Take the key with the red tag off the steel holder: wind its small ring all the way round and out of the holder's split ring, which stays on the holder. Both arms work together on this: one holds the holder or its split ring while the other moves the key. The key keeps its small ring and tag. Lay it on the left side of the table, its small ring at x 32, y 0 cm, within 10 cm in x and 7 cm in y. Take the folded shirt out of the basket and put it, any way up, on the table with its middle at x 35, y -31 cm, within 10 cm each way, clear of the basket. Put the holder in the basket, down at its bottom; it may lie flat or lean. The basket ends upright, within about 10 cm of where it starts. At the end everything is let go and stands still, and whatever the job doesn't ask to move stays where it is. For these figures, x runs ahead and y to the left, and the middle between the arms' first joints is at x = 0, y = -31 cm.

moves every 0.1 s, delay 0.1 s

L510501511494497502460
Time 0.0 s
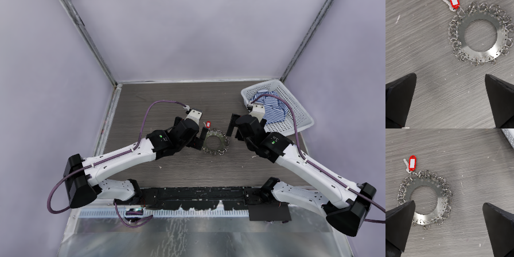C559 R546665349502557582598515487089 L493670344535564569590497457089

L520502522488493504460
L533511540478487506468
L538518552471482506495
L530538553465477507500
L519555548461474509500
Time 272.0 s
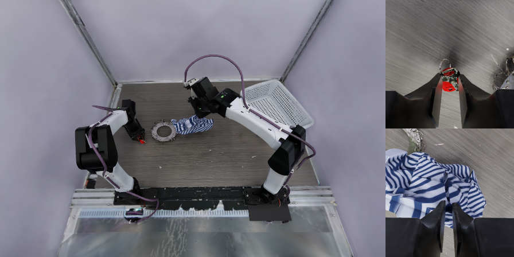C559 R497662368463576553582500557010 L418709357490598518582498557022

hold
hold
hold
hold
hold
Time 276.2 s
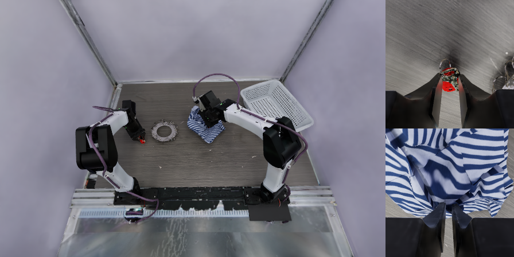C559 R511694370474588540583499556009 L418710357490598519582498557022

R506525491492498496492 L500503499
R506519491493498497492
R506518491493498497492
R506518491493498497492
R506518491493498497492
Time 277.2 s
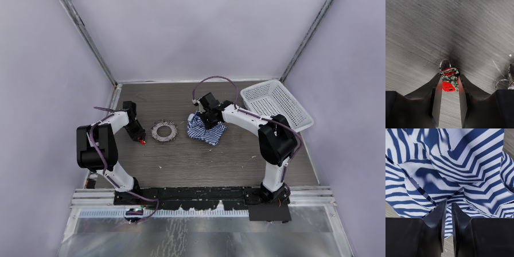C559 R510699370473589536582501558009 L418712357490598518582498557022

R508508494497500496492
R508507495497500496492
R508506495497501496493
R507505496498501496493
R502497501
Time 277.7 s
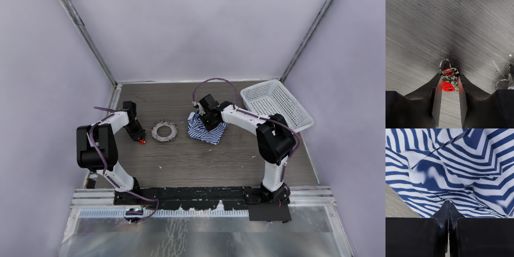C559 R512703368476592531582501558000 L418712357490598518582498557022

R497490505504500501500
R497490505504500502500
R496490504503500502500
R496490504503500502500
R496490504503500502500
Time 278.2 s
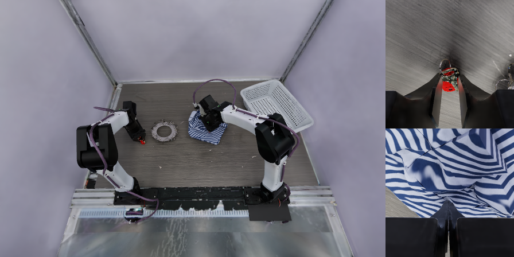C559 R513703367478593530582501557000 L418712357490598518582498557022

R496491504503500502500
R497491504503500502500
R497491504503500502500
R496492504502500502500
R496494503
R496496503
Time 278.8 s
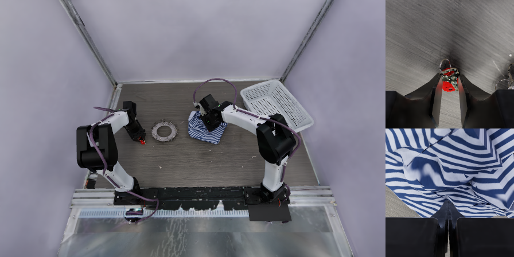C559 R514702368478592532582500557000 L418712357490598518582498557022

R497497503
R497497503
R497497502
R497498502
R497499501
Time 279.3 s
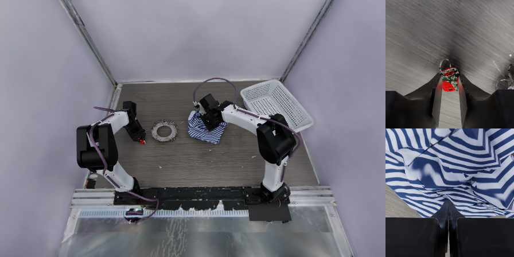C559 R513701368478592532582500557000 L418712357490598518582498557022

hold
hold
R499502499
R500502499
R500502499
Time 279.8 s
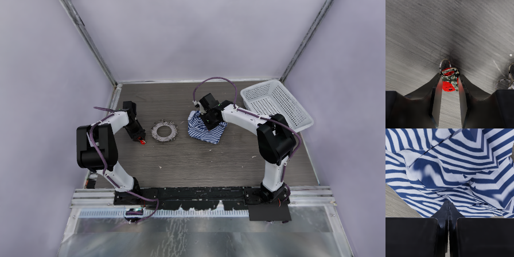C559 R513701369477592533582500557000 L418712357490598518582498557022

R500502499 L500500500500500500515
R500502499 L500500500501500500515
R500502499 L500500500501500500514
hold
L500498503
L500497504
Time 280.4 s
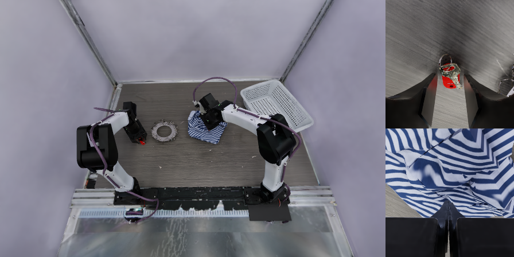C559 R513701369477592533582500557000 L418712356490598517582499557036

L500497504
L500498504
R501502499 L500497504
R501502499 L500498504
L500498503
R500502499 L500498503
R500502499 L500498502
R500502499 L500498502
R501502499 L500498501
R501502499 L500498501
R501502499
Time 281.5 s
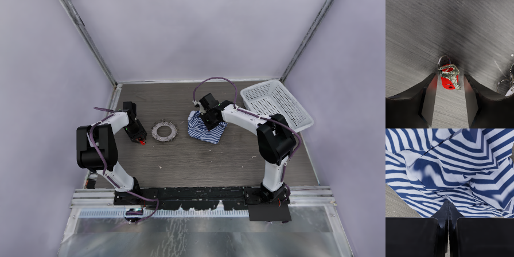C559 R513701369477591533582500557000 L418712357490598518582498557036

R501502499
R501502499
R501502498
R500502499
R500501499
hold
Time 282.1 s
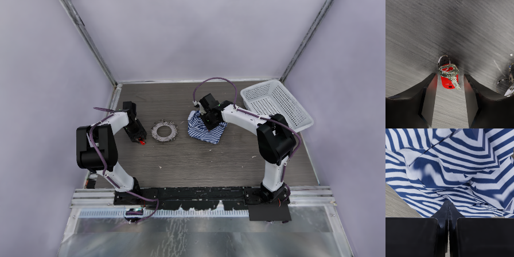C559 R513701369477592533582500557000 L418712357490598519582498557036

R500492500501500501500 L500492500
R500484500502500501500 L500484500
R500472500503499502500 L500472500
R500460500505499503500 L499461500502501501500
R497446501507499505540 L494455495508505504500
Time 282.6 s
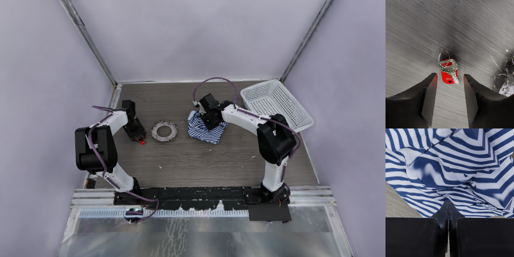C559 R513700368477592533582500557000 L418707358489597520582497557036

R492436503508498506540 L490453489513508507500
R474443506510496508540 L485455484518512511500
R459456504510495508528 L481461480520513513500
R446473501510494507523 L479468481520514514500
R439483502510494507513 L479469488522515515500
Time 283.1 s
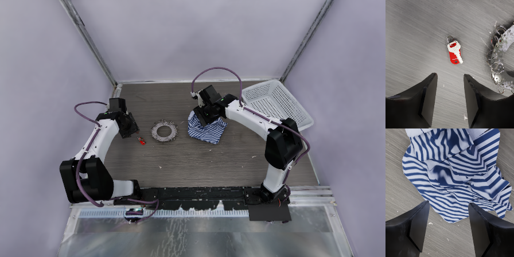C559 R506684370468586541580501561058 L414687354485588544588492547036

R436488509510496509500 L481470494522515514500
R436493515511498509500 L484472497521515513500
R440499517510500508500 L488477501518514511500
R441503518510501508500 L492482503515513509500
R448513518508502506500 L497492506509510505500
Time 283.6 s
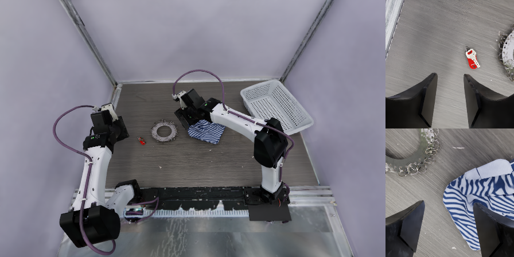C559 R483683369457579544573501568064 L406673349478569569594497534036

R456523519506503504500 L501499508505508502500
R465527518505504503500 L503504509502505500500
R469526518504504503500 L503506508500504499500
R473519515504504503500 L503507507
R474511515505503504500 L502506507
